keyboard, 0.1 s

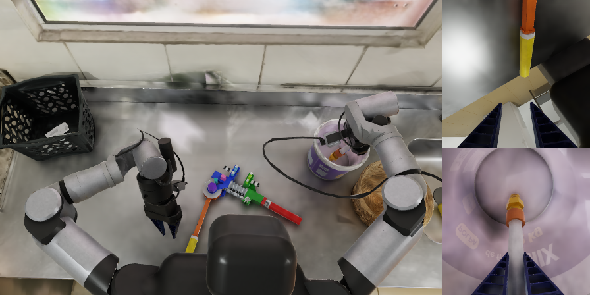R 461 1052 471, 14 99 4, -17 -2 98, 19. L -143 1056 173, 16 83 -54, 87 -38 -32, 38. Camera 1181, 1 92 40, 100 -1 0

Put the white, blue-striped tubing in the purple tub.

R> a1 f1 w1 x19
